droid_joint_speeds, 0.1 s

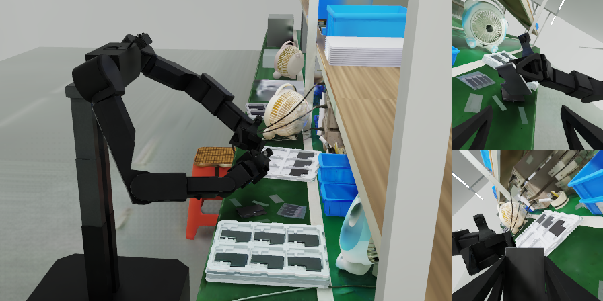R joints -26 17 28 -68 -80 37 35, 508 -33 142, 39 92 1, 67 -28 -69, 42. L joints 53 -37 -86 66 79 -53 12, 456 69 147, 18 -98 3, -87 -14 47, 77. Camera 579 -1760 805, -11 93 -34, 99 11 0

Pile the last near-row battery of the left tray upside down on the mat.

[0.04, 0.21, 0.01, -0.32, 0.45, -0.52, 0.08, 0.71, 0.18, -0.05, 0.01, 0.04, -0.47, 0.04, -0.04, 0.22]
